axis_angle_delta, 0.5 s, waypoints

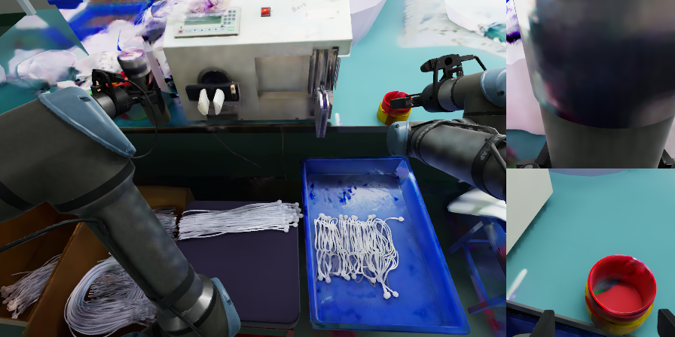R 691 -354 124, 72 19 -67, 26 -97 0, 87. L 735 437 164, 88 -33 -35, -35 -94 0, 78. Camera 1 0 700, 60 11 -79, 7 -99 -9

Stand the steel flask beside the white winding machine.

right position: 0.1 0.1 -0.1; rotation: 0.02 -0.85 0.53 0.4; gripper: 8.8
left position: 7.3 0.1 -3.4; rotation: 0.46 -0.53 -0.71 0.1; gripper: 3.7
